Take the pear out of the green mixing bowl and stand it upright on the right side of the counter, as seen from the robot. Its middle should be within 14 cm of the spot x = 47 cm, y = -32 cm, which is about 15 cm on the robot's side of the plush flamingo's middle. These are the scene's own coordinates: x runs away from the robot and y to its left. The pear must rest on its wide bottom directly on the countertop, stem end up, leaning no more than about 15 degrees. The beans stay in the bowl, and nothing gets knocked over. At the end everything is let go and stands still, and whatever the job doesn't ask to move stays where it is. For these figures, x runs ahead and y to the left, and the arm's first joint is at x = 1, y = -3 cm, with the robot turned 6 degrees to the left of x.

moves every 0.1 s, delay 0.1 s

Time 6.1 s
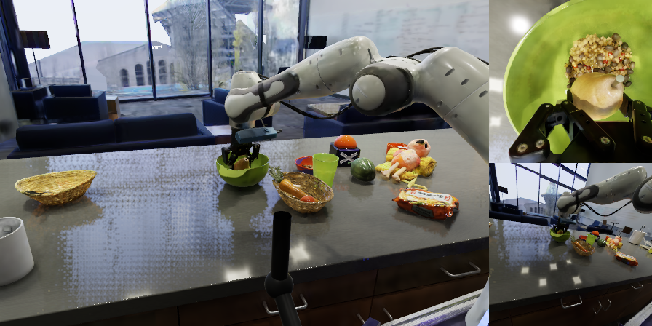C521 R497611516496600507412500452064e579522423

R502502498
R504481494
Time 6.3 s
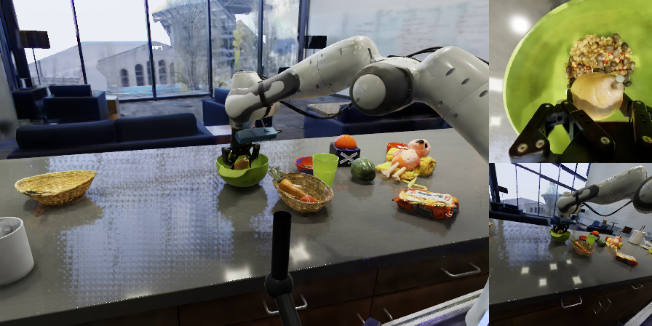C521 R497611516495600507412499452064e579522423

R507460489
R509440485
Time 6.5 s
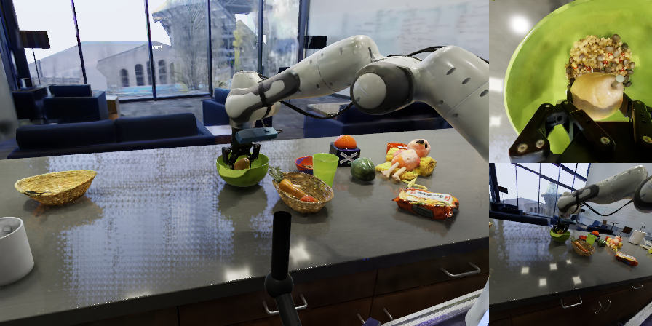C521 R497610515495600507412499452064e579520423

R510423482
R513416479
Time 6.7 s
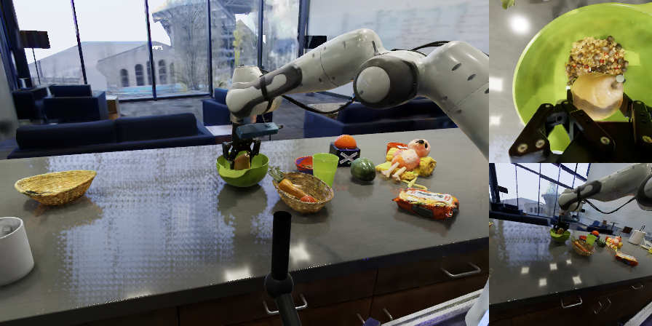C521 R497606515495600508412499452064e580518422

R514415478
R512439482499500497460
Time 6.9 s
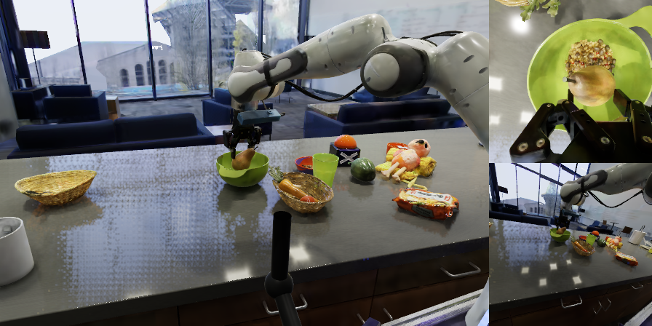C521 R498592512494600507412498452057e583511419

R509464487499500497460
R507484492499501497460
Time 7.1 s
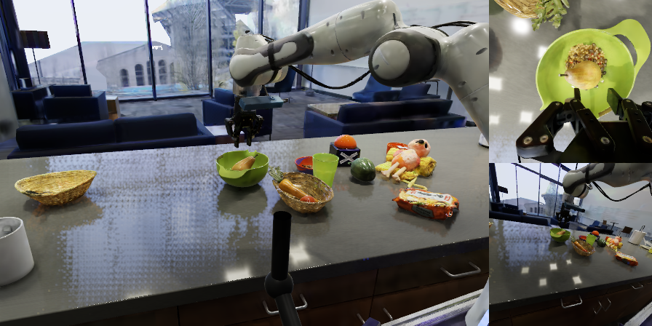C521 R500583510494600507412498452042e585506417

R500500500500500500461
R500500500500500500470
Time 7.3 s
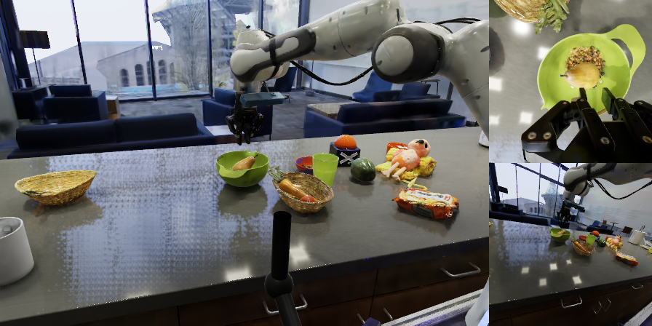C521 R500581509494600506413498452025e585505416

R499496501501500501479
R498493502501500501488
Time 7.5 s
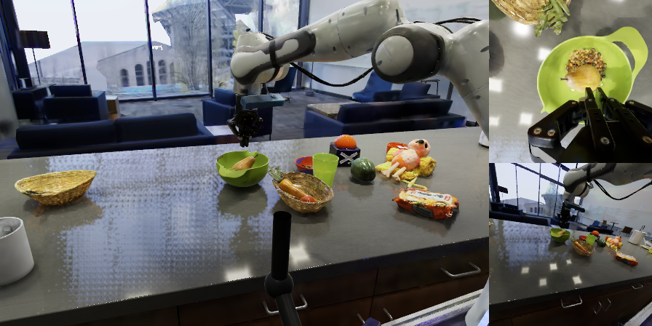C521 R501583509494600506413498452007e585505416

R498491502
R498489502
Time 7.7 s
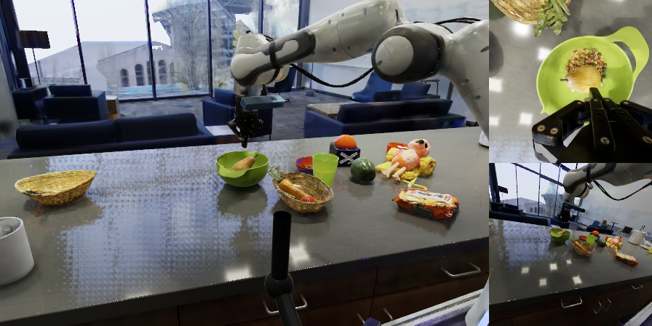C521 R501584509494600506413498451000e585505416

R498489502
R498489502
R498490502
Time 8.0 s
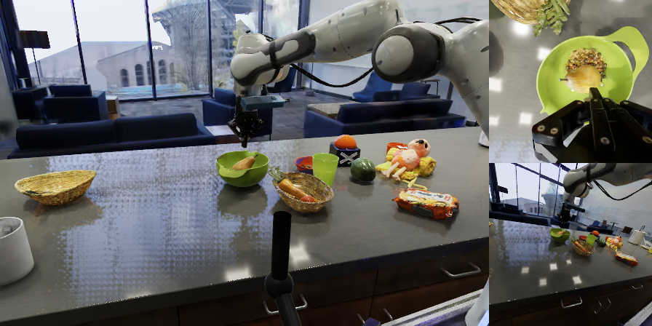C521 R501584509494600506413498451000e585505416

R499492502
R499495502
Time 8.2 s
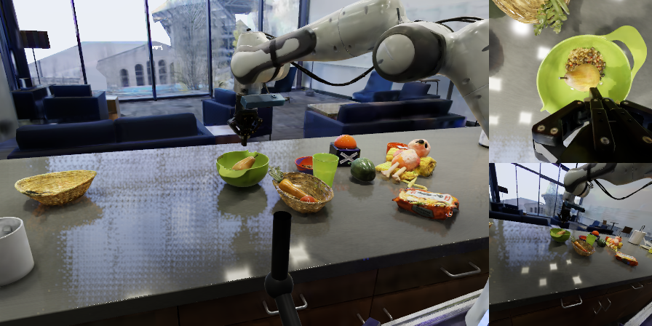C521 R500582509493600507413497451000e586505416

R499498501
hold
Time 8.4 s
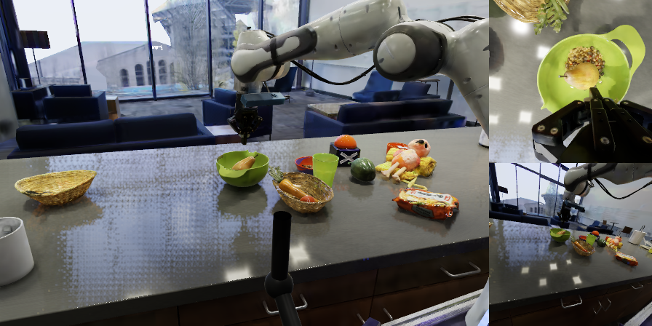C521 R500581509493600507413497451000e586504416

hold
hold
